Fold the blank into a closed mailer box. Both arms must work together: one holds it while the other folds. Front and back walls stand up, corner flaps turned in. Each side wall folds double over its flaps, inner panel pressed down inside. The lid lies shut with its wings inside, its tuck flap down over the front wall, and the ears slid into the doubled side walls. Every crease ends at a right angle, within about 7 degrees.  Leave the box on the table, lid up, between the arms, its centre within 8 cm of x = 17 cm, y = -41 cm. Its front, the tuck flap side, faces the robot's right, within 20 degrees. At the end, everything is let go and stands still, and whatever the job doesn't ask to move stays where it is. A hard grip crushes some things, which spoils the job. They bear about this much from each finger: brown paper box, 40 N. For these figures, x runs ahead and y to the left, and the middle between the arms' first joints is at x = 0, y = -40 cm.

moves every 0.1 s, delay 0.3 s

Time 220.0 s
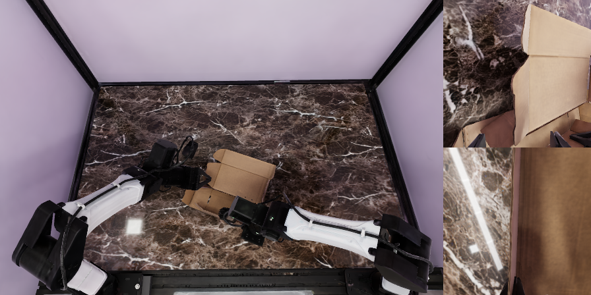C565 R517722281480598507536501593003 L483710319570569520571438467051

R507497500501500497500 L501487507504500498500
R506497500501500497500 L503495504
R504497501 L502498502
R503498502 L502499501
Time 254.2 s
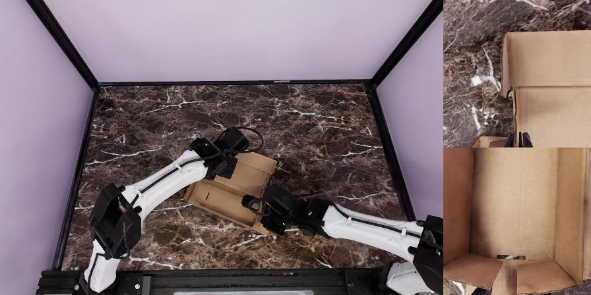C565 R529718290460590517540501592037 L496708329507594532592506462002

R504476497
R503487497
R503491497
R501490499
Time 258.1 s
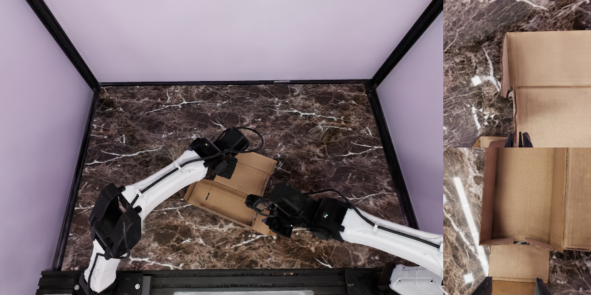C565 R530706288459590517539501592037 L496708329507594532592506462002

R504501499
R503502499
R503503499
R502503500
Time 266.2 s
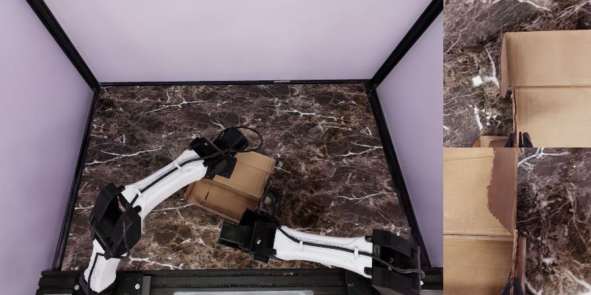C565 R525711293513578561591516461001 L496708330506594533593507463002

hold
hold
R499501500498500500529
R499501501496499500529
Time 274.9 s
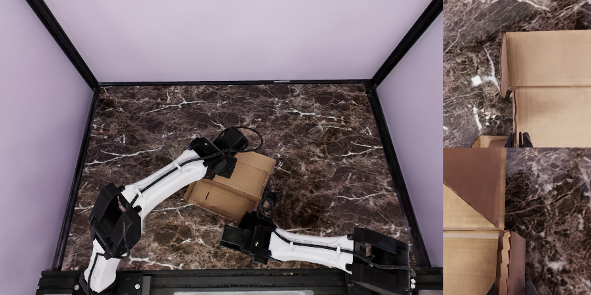C565 R525722293512578562590518460019 L496708329507594532593506463002

R506496501497500490500 L504500498
R506496501498500495500 L504500498
R504496502 L503500499
R503496502 L502500499
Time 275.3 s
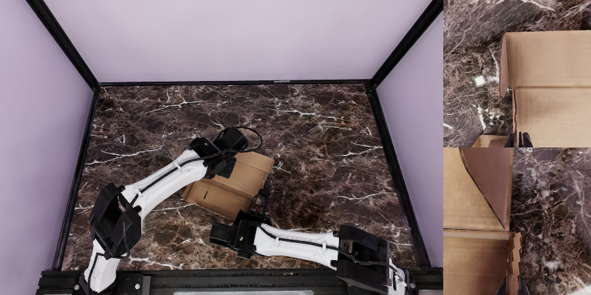C565 R524721294524578558592502460008 L495708330505594533592508463002

R502497502
R502498502
R501498502
hold
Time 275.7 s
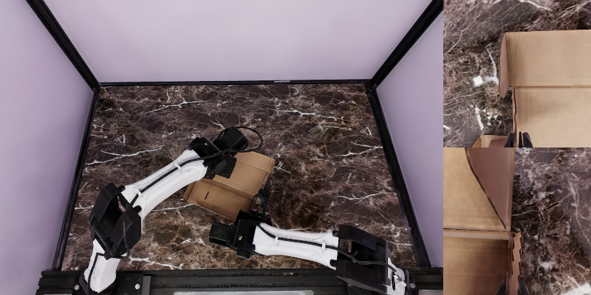C565 R525720293525578558592499460008 L496708330506594533592507463002

hold
hold
hold
L500500499500500501524
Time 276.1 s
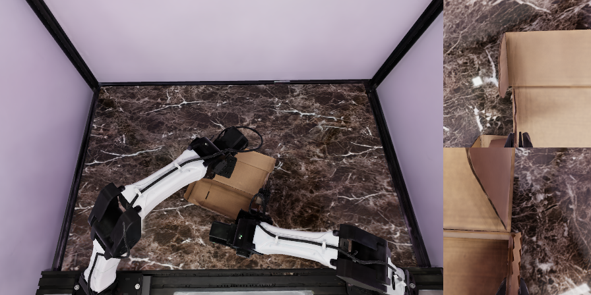C565 R526720294526578557592499460008 L496708330507594533593507463002

L500500499500500501524
L499500500500500501517
R497499498
R497499497
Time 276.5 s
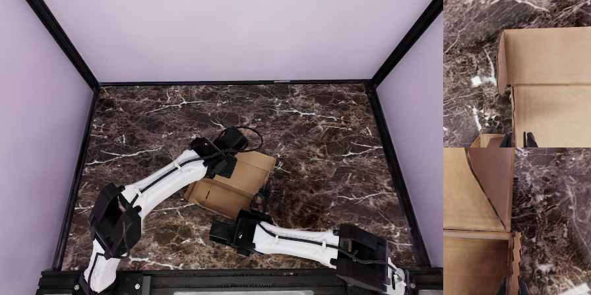C565 R526720294527578557591498459008 L496708329507594532592506462024

R497499498
L500499502
hold
L500499502
L500499502
L500490498
L499480495
L498470492
L498463490
L488463491502508498510
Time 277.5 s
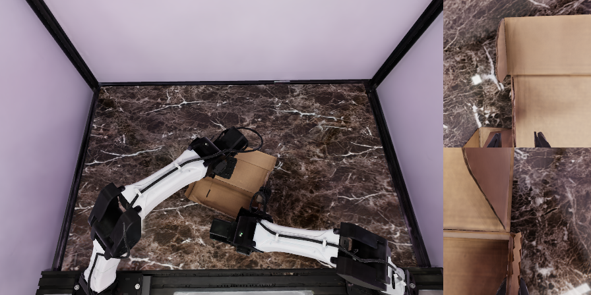C565 R526720295526578557591499459008 L496708328506595531592507462025

L479463493502517496510
L473471493502530495540
L473482493501539493540
L477494495502546492540
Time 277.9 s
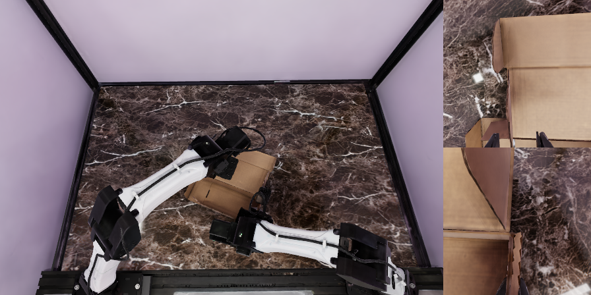C565 R526720295526578557591499460008 L495702325507595530590507457034

L483501494501551491522
L489501492502554490514
L491498492503555488500
L493500487503553488500
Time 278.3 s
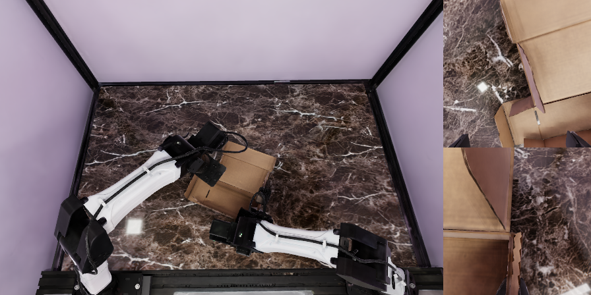C565 R526720295526578557591499460008 L483700323518596523571503430087

L494502482503551488500
L496505478503549488500
L495507476502548488500
L494507476502547488500
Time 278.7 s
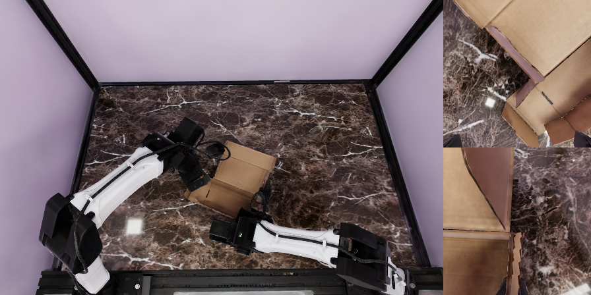C565 R526720295526578557591499460008 L478703321531595509534498406091

L492508475501546489500
L496514477499541490500
L501521478497537492500
L503521481495526494500
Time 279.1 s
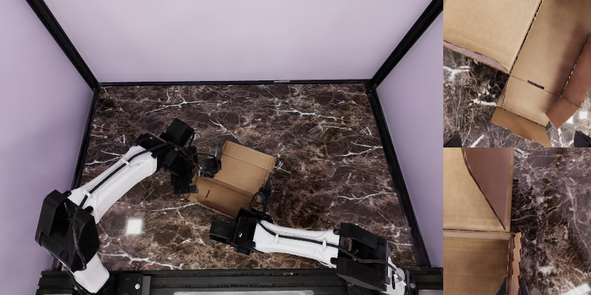C565 R526720295526578557591499460008 L476706317539592497493500400091

L502515486495517495500
L501504490496509495500
L502498492497506494500
L502498492496504495500
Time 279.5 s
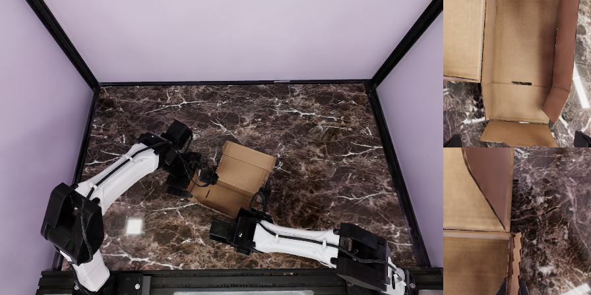C565 R526720295526578557591499460008 L475711314538591486467499406091

L502498492496503495500
L501499493496502496500
L500500495497500497500
L499501497
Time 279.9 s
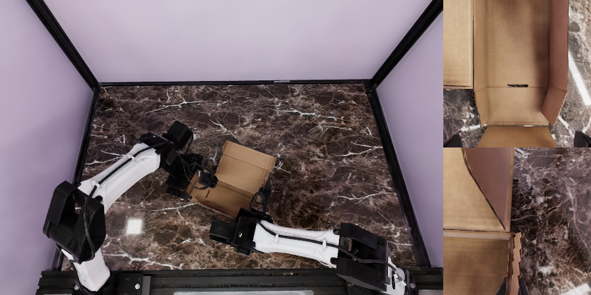C565 R526720295526578557591499460008 L476711313540590484462500407091

L498502498
L498502497
L498502498
L499501499
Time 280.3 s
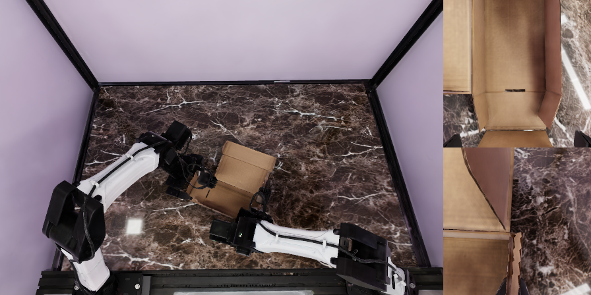C565 R526720295526578557591499460008 L476710312543589482462499408091

hold
hold
L501508504
L502516507500501501500
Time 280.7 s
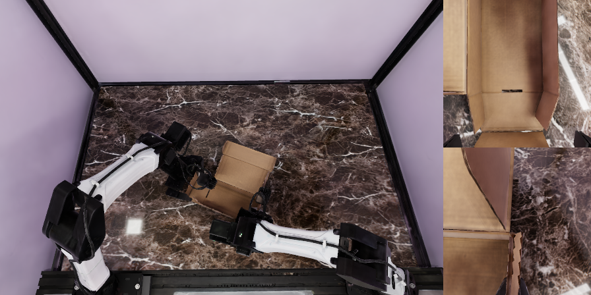C565 R526720295526578557591499460008 L476711312542588481462498408091

L502520507
L502522507
L502520506
L502517506503500499500
L506516504
L510515503
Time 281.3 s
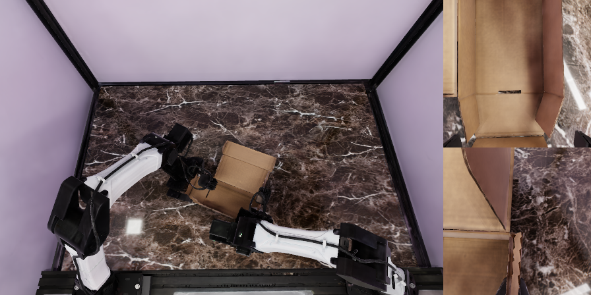C565 R526720295526578557591499460008 L476716312541589479462496408091

L511511503502500500491
L510508503502500500491
L511506501501500500481
L512506500501500500487
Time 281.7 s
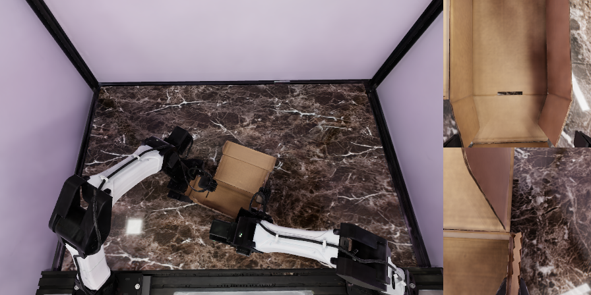C565 R526720295526578557591499460008 L476719312542589480462497408088

L511506499501499501476
L511506498501499501483
L510507497500499501474
L510507497500499501484
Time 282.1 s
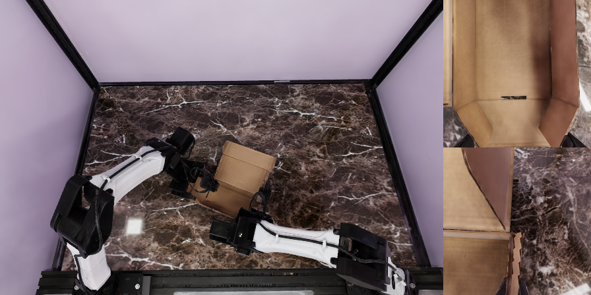C565 R526720295526578557591499460008 L478719312542588480461498408065

L510507498501499501487
L510507498
L510507498
L510506499
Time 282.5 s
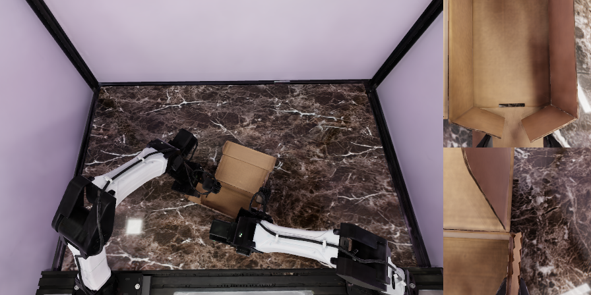C565 R526720295526578557591499459008 L479720310542588480461498408038

L510505500
L509505500
L508505501
L506505502
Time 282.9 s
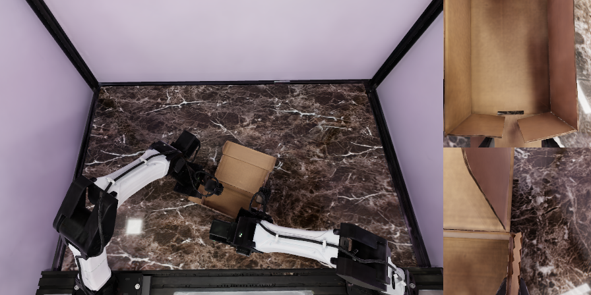C565 R526720295526578557591499459008 L481720309542588480461498408036

L499503505
L492500508
L490489508
L491478509
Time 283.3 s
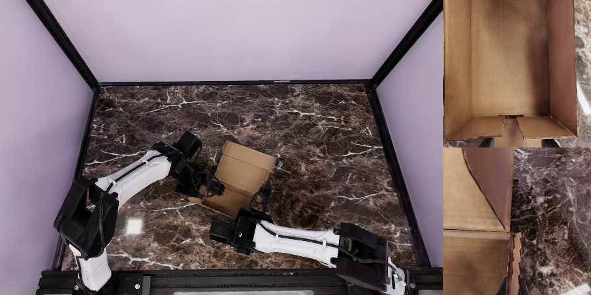C565 R526720295526578557591499459008 L482720309542588480461498408036

L491467508
L494456510503501500500
L497461509504501499500
L498469507504501499500
L499480503504501499500
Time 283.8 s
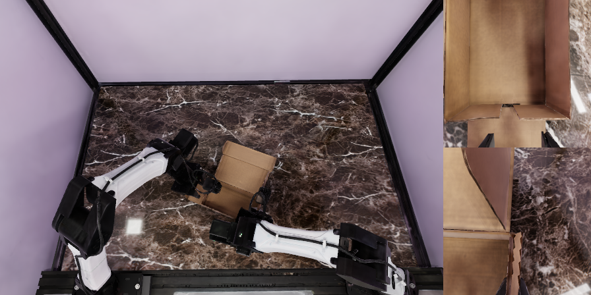C565 R526720295526578557591499459008 L479717310541589478462494407036

L500486503503501499500
L502486505504501499500
L502486506505501499500
L502487506505501498500
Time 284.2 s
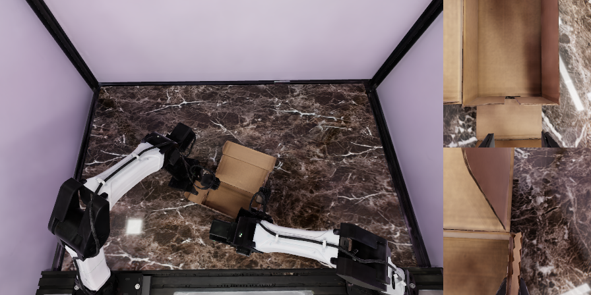C565 R526720295526578557591499459008 L478712310541589478462494407036

L502489506504501499500
L501494504
L500499503
L499504500
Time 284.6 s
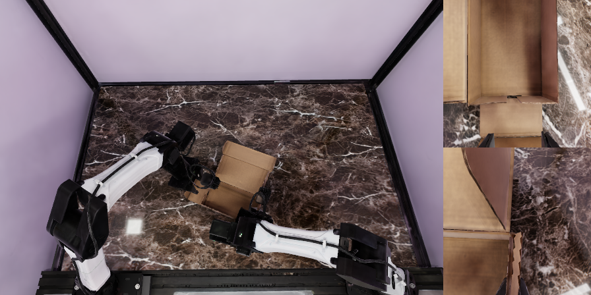C565 R526720295526578557591499459008 L478709311542588480462497408036

L498505499
L499505499
L499505499
L499504499
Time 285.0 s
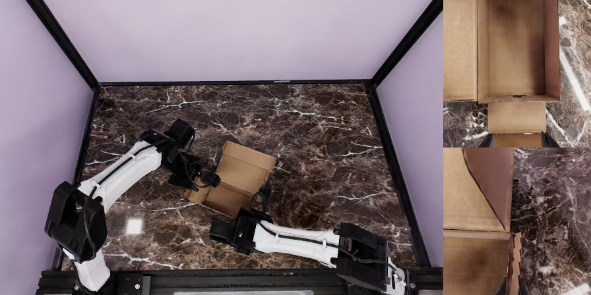C565 R526720295526578557591499459008 L479708312543589481461499408036

L499504499
L499504499
L500504499
L500504499
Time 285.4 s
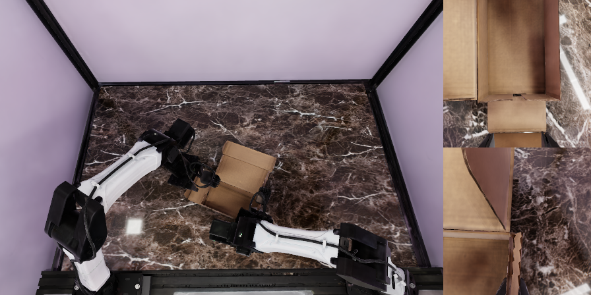C565 R526720295526578557591499459008 L478708312542589482461499408036

L497501499498487498500
L494499500497475495500
L492496500496464493500
L494484506498457490500
L500476514501454487500
L502476515501453486500
L501480514499453486500
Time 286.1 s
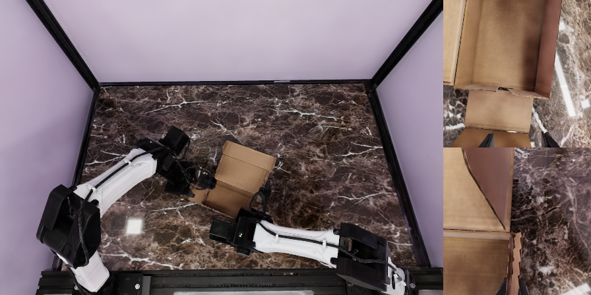C565 R526720295526578557591499459008 L473711308544589486484492402036

L499482515498452487500
L498489518499450487500
L498496519499449487500
L498502520500448487500
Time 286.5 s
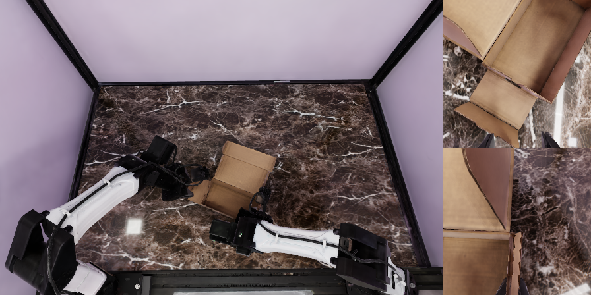C565 R526720295526578557591499459008 L472708308553585505525490404036

L500504520500447487500
L502502521502447486500
L502499523503446486500
L502493523505459487500
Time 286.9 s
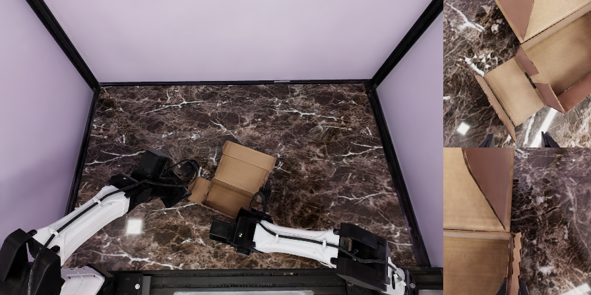C565 R526720295526578557591499459008 L469712309549584524565483426036

L503487522507472489500
L504484519507484491500
L505485514507491493500
L505486510506494494500
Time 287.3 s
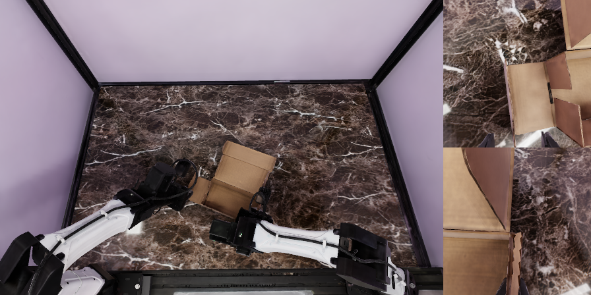C565 R526720295526578557591499459008 L469715311541582540587479456036

L506487509506496495500
L506488507506497496500
L505491505505499497500
L503496503503500498500
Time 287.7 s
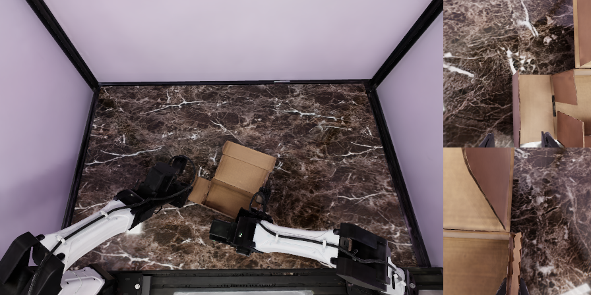C565 R526720295526578557591499459008 L468714313540580545589477462036

hold
hold
hold
hold
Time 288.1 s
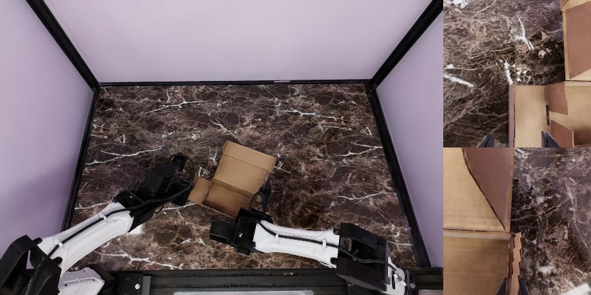C565 R526720295526578557591499459008 L470711314542577549589476462036

L499502499
L499502499
L499502499
hold
L499501499
L498502499
L500510500
L503518501
L505523503
L507526506
